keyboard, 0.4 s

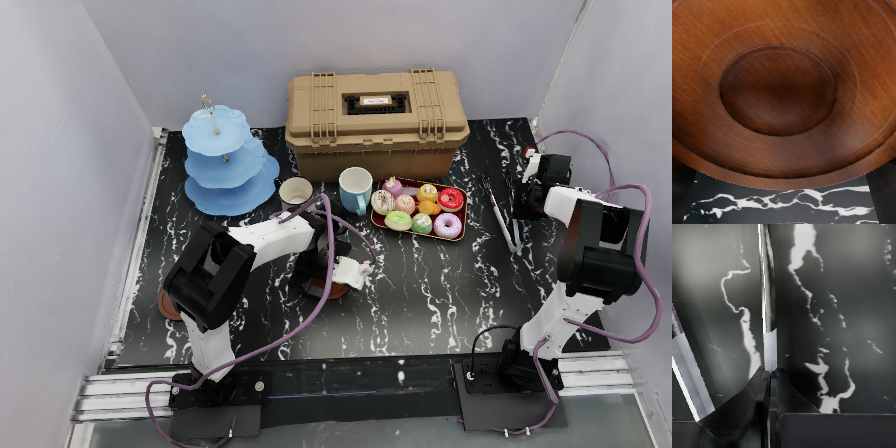R 440 902 573, 5 82 57, 100 0 -9, 2. L -80 918 416, 13 99 -2, -37 3 -93, 89. Camera 934, -2 86 52, 100 2 0

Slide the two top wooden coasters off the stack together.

R> x2 L> d43 r1 s5 e2 x1
